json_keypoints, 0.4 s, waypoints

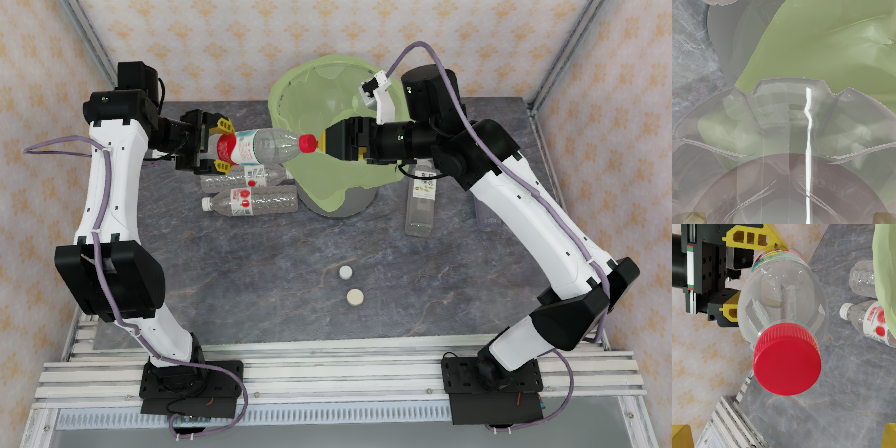R 305 21 377, 30 84 -45, 47 -54 -70, 61. L 373 213 280, 30 -66 -68, 89 -6 45, 53. Camera -151 37 947, 48 -3 -88, -2 -100 2
{"right": {"points": [268.6, -79.4, 431.5, 285.6, 43.5, 405.4, 323.6, -0.9, 348.6]}, "left": {"points": [336.1, 292.2, 362.4, 405.0, 210.5, 296.7, 340.5, 215.0, 263.7]}}

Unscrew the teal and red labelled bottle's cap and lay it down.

{"right": {"points": [269.9, -78.0, 429.9, 287.0, 44.8, 403.0, 324.7, -0.4, 345.9]}, "left": {"points": [336.2, 292.2, 362.4, 387.3, 211.8, 287.6, 358.3, 213.7, 272.8]}}
